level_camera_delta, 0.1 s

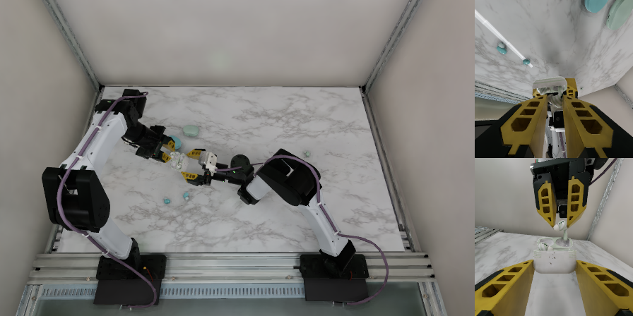R -155 841 463, -98 -8 20, 21 -20 96, 58. L -198 789 473, 49 87 4, 36 -25 90, 20. Camera 956, 1 86 50, 100 -1 0

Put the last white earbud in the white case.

R500500501500500500489 L511500497500502492497
